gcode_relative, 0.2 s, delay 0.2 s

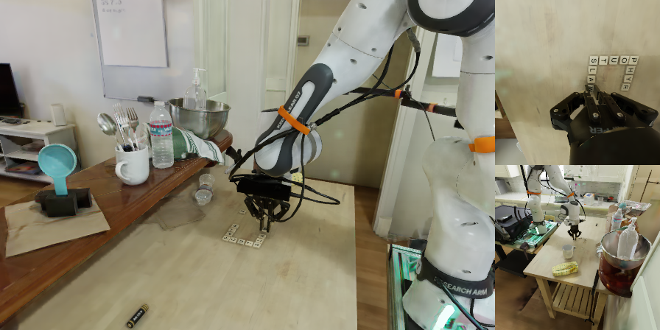R 441 -80 26, -1 0 -100, 100 9 -1, 17. Camera 209 639 517, 36 -86 -37, -92 -40 4

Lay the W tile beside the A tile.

G91 G1 X0.5 Y0.6 Z-0.4 A0.0 B0.0 C0.0 S6.8
